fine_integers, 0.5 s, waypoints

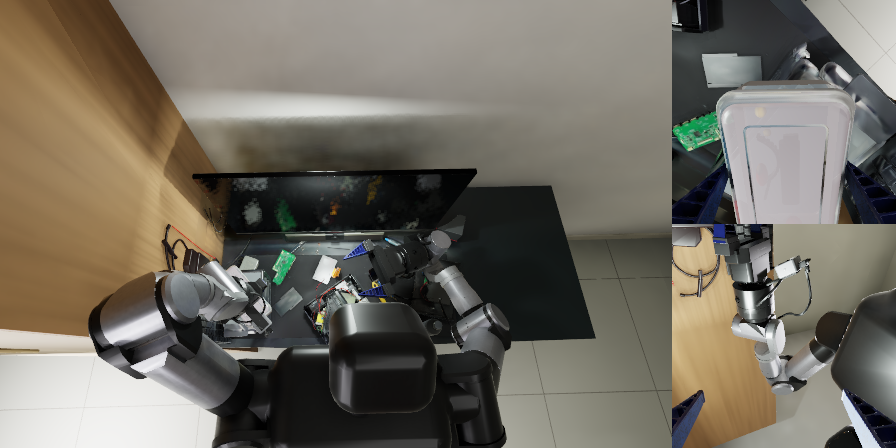R 276 -16 340, -33 91 26, -94 -34 0, 103. L 227 295 215, 1 0 -100, -67 74 -1, 88. Camera 67 40 1253, 37 -1 -93, -3 -100 0
27624,-1593,33975,-12229,8617,16046,10328,22712,29509,21491,-11212,29306,-67,8849

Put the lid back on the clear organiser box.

27614,-1588,33963,-12228,8625,16043,10339,22783,29741,19869,-11233,29328,-20,8212
